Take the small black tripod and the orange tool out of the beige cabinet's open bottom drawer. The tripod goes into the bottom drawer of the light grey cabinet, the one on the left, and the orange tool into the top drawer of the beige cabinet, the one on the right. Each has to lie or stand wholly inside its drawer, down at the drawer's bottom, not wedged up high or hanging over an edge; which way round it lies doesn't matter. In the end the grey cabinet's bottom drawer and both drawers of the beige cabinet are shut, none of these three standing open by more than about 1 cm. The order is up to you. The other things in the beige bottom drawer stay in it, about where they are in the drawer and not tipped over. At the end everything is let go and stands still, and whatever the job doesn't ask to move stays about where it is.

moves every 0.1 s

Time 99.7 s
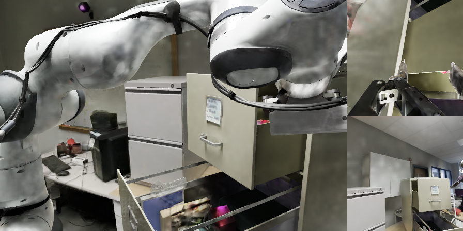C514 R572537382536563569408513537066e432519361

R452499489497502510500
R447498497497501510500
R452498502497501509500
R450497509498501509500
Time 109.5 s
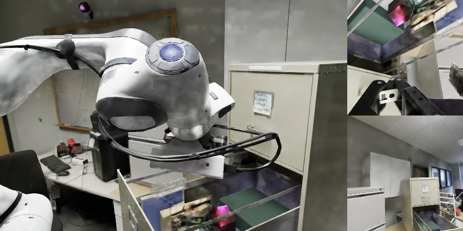C514 R515562388517571568405494530065e383523344

R457515480500498506500
R455515480500499506500
R454516479500499506500
R450518477499498507500
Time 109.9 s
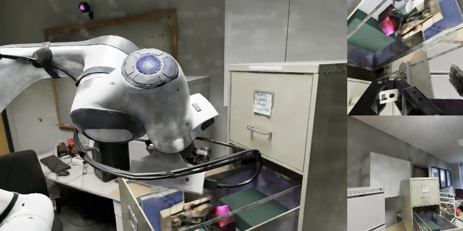C514 R504566383513572568405491528065e376527343

R457515481500499506500
R456515481500499506500
R455517481499499507500
R451520479499499507500
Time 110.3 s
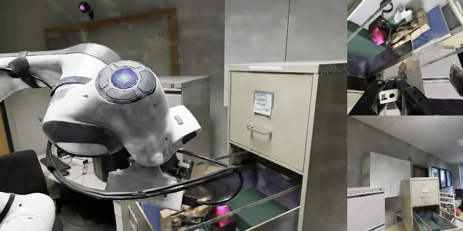C514 R494571379509573568404487526065e368531342

R459516483500500506500
R458518483500500507500
R456520483499500507500e472519505
R456522483499500508500e473519507
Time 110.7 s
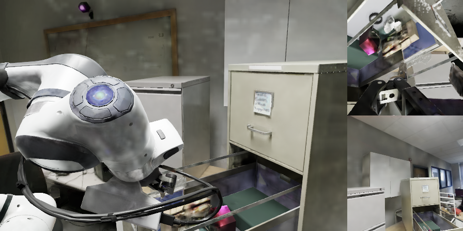C514 R484576375505574567405483526065e362536343

R455526483499500508500
R455529483499499508500
R465522487500499506500
R469523489500499505500
